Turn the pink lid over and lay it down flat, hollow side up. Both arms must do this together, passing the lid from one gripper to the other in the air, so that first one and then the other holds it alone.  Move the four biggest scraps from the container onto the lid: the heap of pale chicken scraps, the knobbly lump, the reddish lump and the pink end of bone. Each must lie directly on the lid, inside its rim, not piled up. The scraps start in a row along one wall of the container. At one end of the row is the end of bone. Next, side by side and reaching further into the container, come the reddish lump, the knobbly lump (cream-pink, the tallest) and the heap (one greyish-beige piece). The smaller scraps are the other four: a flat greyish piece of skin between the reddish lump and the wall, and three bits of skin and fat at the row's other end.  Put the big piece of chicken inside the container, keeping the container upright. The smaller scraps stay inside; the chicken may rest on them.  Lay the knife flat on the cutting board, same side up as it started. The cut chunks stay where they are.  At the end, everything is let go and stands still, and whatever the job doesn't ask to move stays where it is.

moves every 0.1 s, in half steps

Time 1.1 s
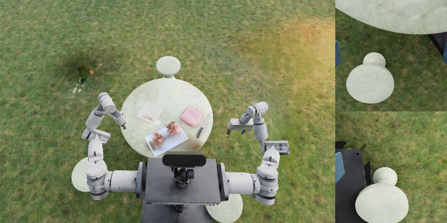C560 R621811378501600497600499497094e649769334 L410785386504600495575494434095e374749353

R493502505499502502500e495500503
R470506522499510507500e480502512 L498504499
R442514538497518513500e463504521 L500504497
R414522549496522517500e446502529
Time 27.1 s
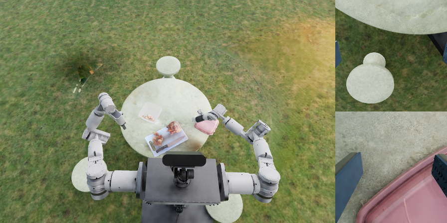C560 R556828425482586549593499536061e628760348 L410785386504600495575494434095e374749353

R515504530512492497500e515502494
R520502536515490497500e519504492
R525502543518488497500e526504490
R531502548522486495500e530504488
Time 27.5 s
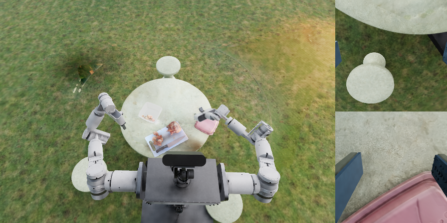C560 R560828434479579558590492544061e632761347 L410785386504600495575494434095e374749353

R535500549526484493500e532504485
R540498550530482491500e537504483
R542494547530480488500e538504482
R545492543532478485500e539502480
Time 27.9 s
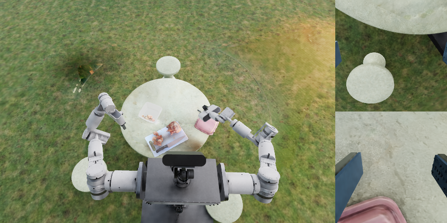C560 R567827443476568569582477552061e639762344 L410785386504600495575494434095e374749353

R544490538534476486500e540502478
R546488529534472483500e543500475
R542484521536472480500e543498475
R541486510535472479500e541498474
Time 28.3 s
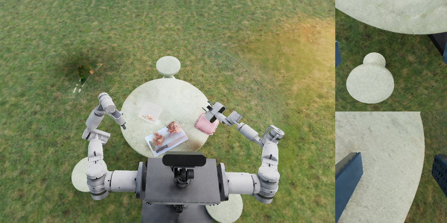C560 R577823450467549581563448557061e649762338 L410785386504600495575494434095e374749353

R540488498536468478500e544498471
R537484489536468478500e544496471
R536488475534468476500e542494470
R529488464534466476500e541492468
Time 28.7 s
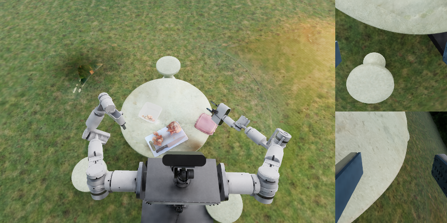C560 R584820447454534582538424553061e658761332 L410785386504600495575494434095e374749353

R526490452533466478500e539490470
R523492442532466479500e538490469
R525496433529468480500e536490468
R523498426527468478500e535488469
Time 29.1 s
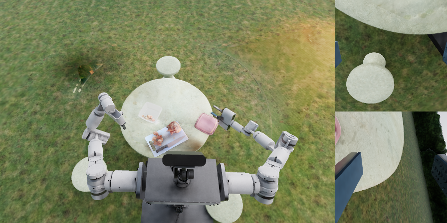C560 R589819436440524576515410541061e665759326 L410785386504600495575494434095e374749353

R520498424527468483500e530488473
R521500422524470486500e527488473
R520500421520472488500e526488474
R517500424517474488500e524486476
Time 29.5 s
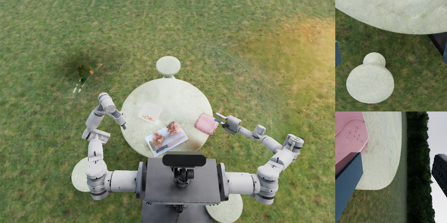C560 R593818419426519565496403524061e671756320 L410785386504600495575494434095e374749353

R518500430516478490500e520488478
R517500434515480491500e518490481
R513498442511482496500e514492486
R512498453508486496500e510492488
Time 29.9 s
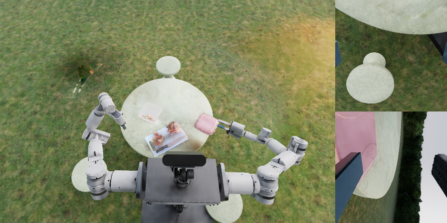C560 R596818403417517554487402511061e675754316 L410785386504600495575494434095e374749353

R508500468507492498500e507494491
R505500484504496498500e504498495
R502500494e502498497
hold
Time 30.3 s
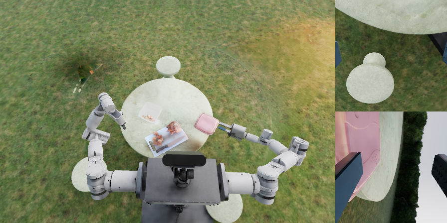C560 R597819399416518551484402509061e676753315 L410785386504600495575494434095e374749353

hold
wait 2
R502510501e493510505
R502538507e477532512
R504568508e458554520
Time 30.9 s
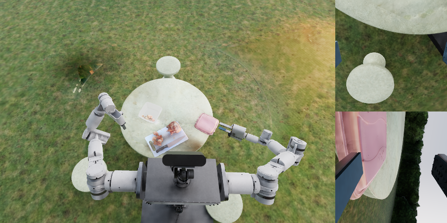C560 R599825400416518552484402509061e674757316 L410785386504600495575494434095e374749353

R496580499e445564520
R492576491e446560516
R493550489e463540508
R495520493e482518503
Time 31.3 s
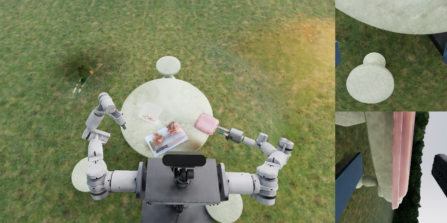C560 R598838399416518551484402509061e665767319 L410785386504600495575494434095e374749353

hold
hold
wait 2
R493502505500500500495
R488504508500500500494
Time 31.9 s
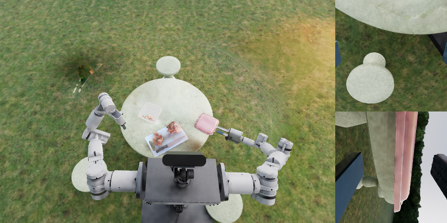C560 R597838399416518551485402509058e664768319 L410785386504600495575494434095e374749353

R484502510500500500491
R483502509500500500493
R484504507500502500493
R485502509500502500495
